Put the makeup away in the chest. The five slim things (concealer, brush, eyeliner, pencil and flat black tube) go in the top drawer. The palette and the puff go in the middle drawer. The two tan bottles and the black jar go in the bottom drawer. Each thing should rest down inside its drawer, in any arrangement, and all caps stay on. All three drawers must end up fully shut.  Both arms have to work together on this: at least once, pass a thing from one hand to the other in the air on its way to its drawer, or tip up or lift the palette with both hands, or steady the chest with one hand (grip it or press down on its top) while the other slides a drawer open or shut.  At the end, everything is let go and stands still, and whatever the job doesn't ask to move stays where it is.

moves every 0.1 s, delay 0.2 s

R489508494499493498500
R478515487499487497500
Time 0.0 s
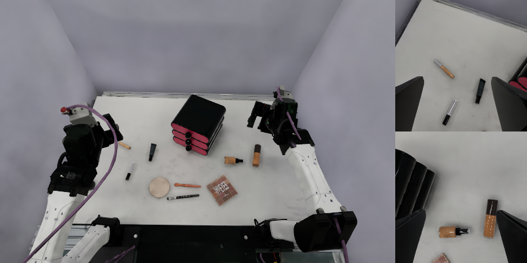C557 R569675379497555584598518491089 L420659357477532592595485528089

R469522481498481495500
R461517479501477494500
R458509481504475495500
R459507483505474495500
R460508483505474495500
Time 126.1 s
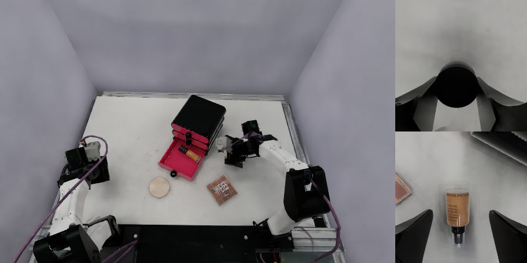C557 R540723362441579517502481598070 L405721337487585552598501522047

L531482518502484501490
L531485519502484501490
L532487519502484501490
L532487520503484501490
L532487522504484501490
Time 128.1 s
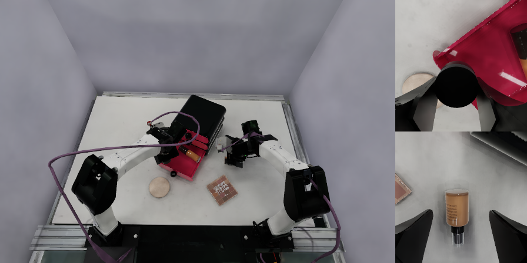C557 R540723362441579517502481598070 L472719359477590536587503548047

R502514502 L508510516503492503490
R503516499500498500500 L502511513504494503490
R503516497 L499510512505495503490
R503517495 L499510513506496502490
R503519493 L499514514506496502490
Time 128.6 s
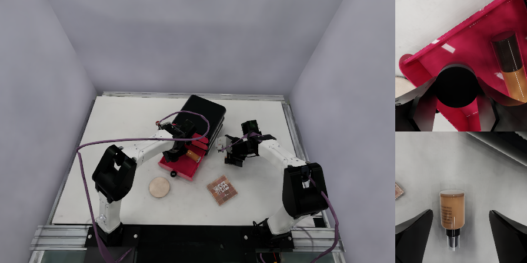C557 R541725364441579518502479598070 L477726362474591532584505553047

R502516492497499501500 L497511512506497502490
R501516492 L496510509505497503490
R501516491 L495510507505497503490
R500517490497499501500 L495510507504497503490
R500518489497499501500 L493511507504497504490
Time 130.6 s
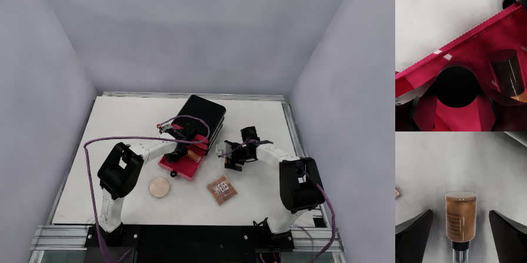C557 R542735363441579516500480598070 L476734366471589537583504556047

hold
hold
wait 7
R500499501500500500460 L501499499499500500514
R500499501500500500460 L501499499499500500513
R500499500500500500460 L501499499499500500512
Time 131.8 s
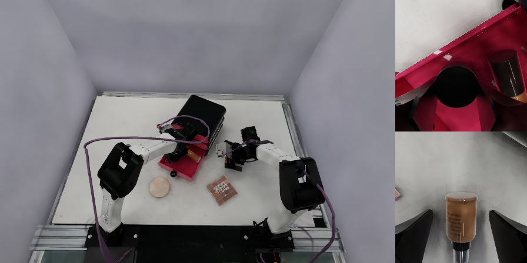C557 R542735363441579516500480598066 L476734366471589537583504556047

R500499500500499500464
R500499500500500500464
R500499500500499500464
hold
hold
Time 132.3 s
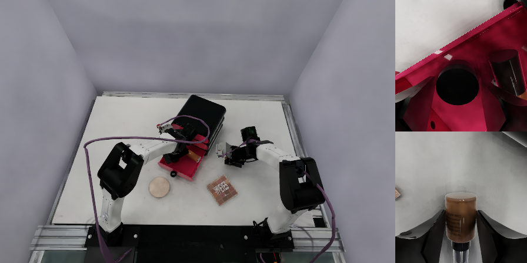C557 R542735363441579516501480598037 L476734366471589536583504556059

L502499502
L502499502
L502499502
L502500501
hold
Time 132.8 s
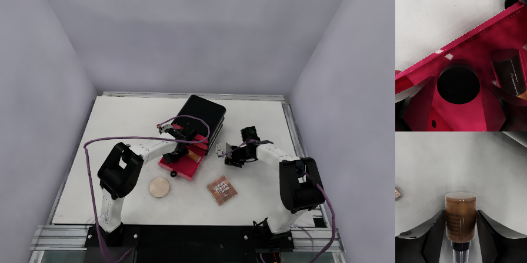C557 R542735363441579516500480598036 L476734366471589536583505556059

hold
hold
hold
R500499502
R500499502
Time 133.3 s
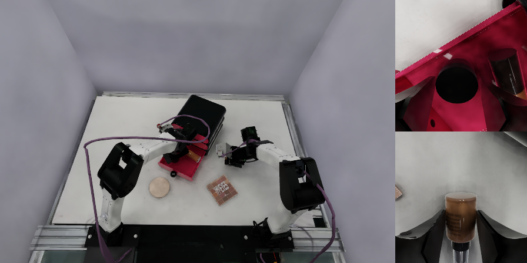C557 R542735362441579515500481598036 L477733366471589536583504556059

R500499503
R500499503
R500499503
R499499503
R499499502
R499500502
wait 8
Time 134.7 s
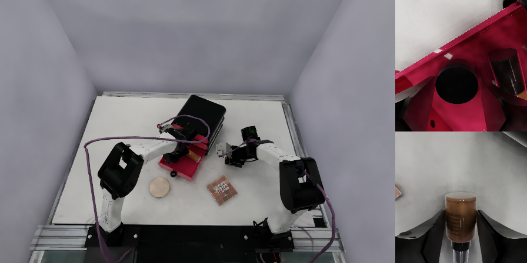C557 R542734363441579516500481598037 L477734366471589536583504556059

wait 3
L499485498503504500500
L499470496506509500500
L498463495507511500500
R490483495 L496451487511517501500
R480464490 L495447481513521501500
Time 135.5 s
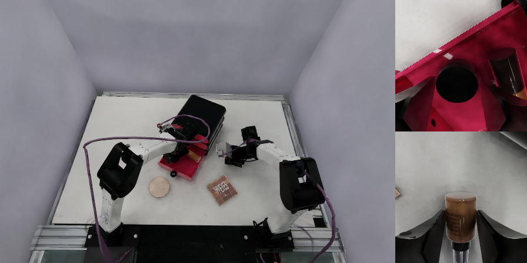C557 R542734363440579516500480598037 L476730366473588538585503553059

R470453486 L491452470514525503500
R462446481 L490455468516526504500
R464454478 L487467466517525504500
R469466477497503497490 L486477465517524505500
R472477479496505496490 L484492464516524504495
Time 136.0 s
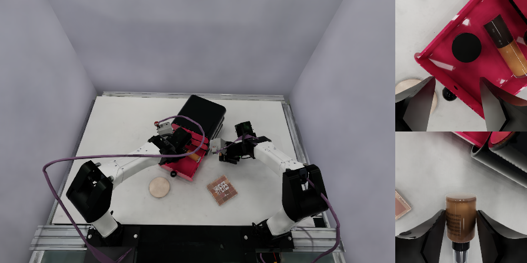C557 R532721362438577517498477597037 L475715356486583554595495532059

R472480482497505496490 L484501465516523504495
R469482486498505497490 L485510468517523503494
R467484489499504498490 L488515471518523502500
R465489493499504498490 L492519474518523501500
R464496495498503498490 L494521477519522501500
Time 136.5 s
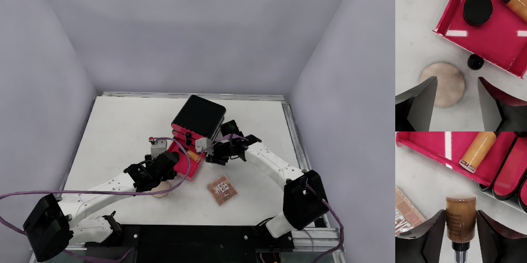C557 R516712355439578515498480598037 L468716338504573568600495499053

R463505498495502499490 L503524484519522500500
R463512500494502499490 L509527489519522500500
R462514502494501500490 L516523500517519499500
R460513503495500501490 L520516507516516498500
R458513505496499503490 L522505512514513496500
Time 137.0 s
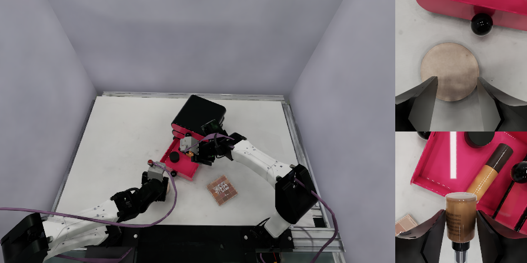C557 R503712353439578510497485599037 L466728328521564574596500473053

R458513505496499504490 L522502510512511495500
R457514504495498504490 L518499506510510494500
R456514503495498505490 L516496505509508494500
R457513502495497505490 L512495502507507495500
R461512500494497506490 L509495501505505496500
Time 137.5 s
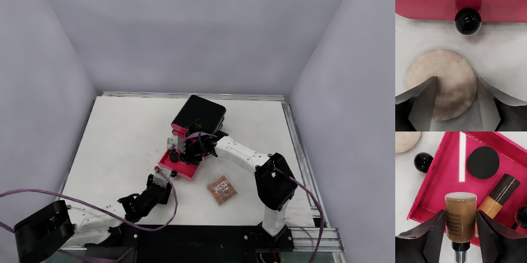C557 R490719356438578504496492600037 L470734330529557577592504462053

R475509498494496506490 L506495499504504497500
R488506496494496506490 L504498498503503498500
R500505494495496505490 L502499497502503498500
R507506495495497505490 L501500498502503499500
R511510495496497503490 L500500498
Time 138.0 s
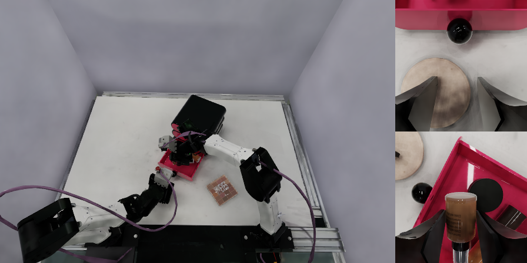C557 R480724356434575497493499600037 L472733331533553578591503460053

R514512495497498502490 L502498499
R511511495498497502490 L502497500
R506509495499497502490 L502498500
R503508496500497503490
R502508496500497502490
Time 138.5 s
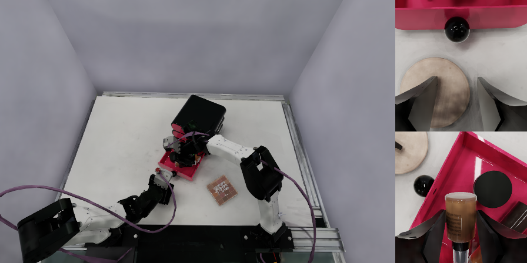C557 R483727355432573492492504600037 L473733330535552578590503457053

R504510496
R504510496
R504510496
R504509496
R503508496
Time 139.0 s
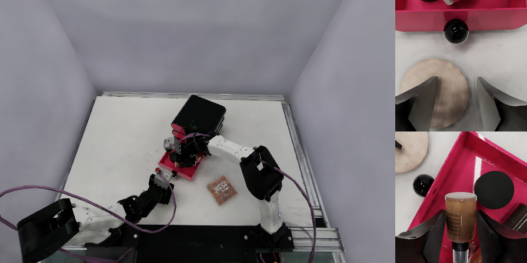C557 R483728355431572491491503600037 L473733330535551578590503457053

R503507496
R504507496
R504507496
R504507496
R502504497
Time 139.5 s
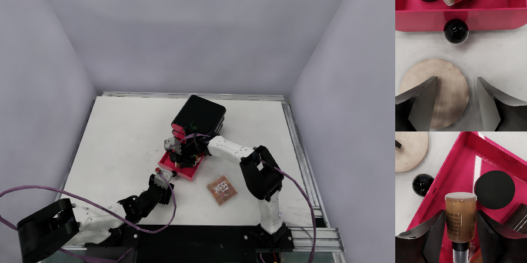C557 R484729355431572491490503599037 L473733330535551578590503457053

R500502499
hold
hold
R500500499499500500514
R500501499499500500513
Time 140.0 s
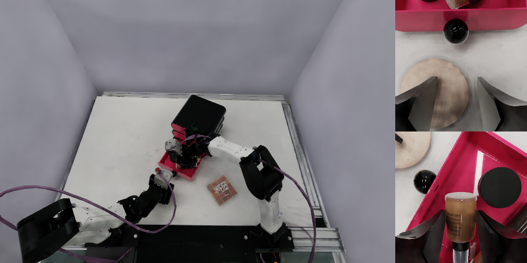C557 R484730354431572490489503599037 L473733330535551578590503457053

R500501499499500500513
hold
hold
hold
R502501500
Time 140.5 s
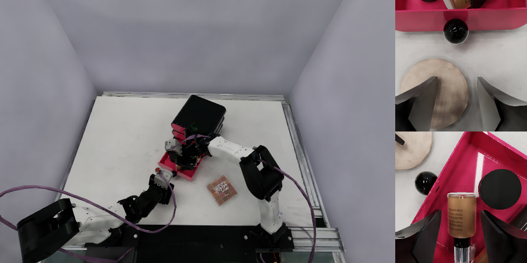C557 R484730354431571489489504599049 L473733330535552578590503457053

R501501500
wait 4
R505487500500505499500
R509472501500508500500
R512459502500512500500
R524453500501514500500
R533453499503515500500
R542466492502515500500 L504497511
R546481488501515499500 L509494522
R545492485501515498500 L514490527
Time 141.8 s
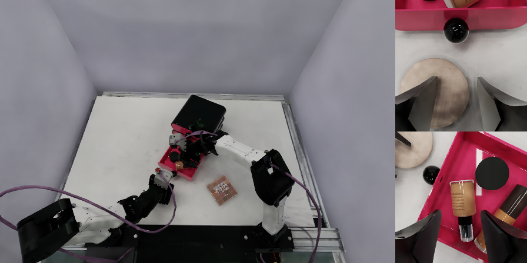C557 R490720354429571497500505600049 L473733330535552578590503457053

R542495486502514499500 L522479530503500496500
R539493489504511500500 L524485531503501495500
R538492492505508501500 L523493534503501495500
R539494495506505502500 L522494537504501496500
R539497496506502502500 L524489537505502495500
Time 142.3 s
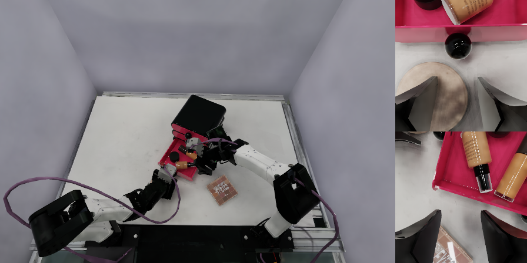C557 R509719345432573505516509598049 L475736337532557576591505459053

R535502505505500502500 L525487536508503493500
R528505514505498502500 L526487539511503492500
R518507519504497502500 L527487543514503490500
R510510518503496501500 L528485545516503490500
R502509515502495501500 L528485545517503489500
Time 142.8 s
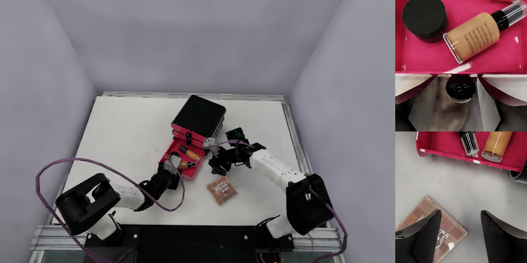C557 R522720348432572512522506597049 L480736348532551580591505460053

R498502516503496501500 L528485545517503489500
R496494516505496502500 L528484545516503490500
R497492515505497502500 L527483544515502491500
R497493510504498502500 L520483534512502493500
R497494506503498502500 L517483531510502494500
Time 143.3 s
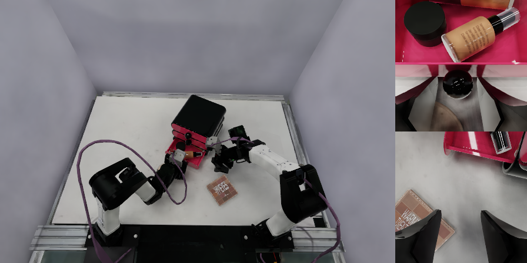C557 R525725352432573509520507598049 L488736362537535586591503459052

R497494505503498502500 L515483529508502495500
R496493505503498502500 L516483531508501496500
R497493505503499502500 L514483528507501496500
R497493505502499502500 L512484524506501496500
R497494504 L511485521506501497500
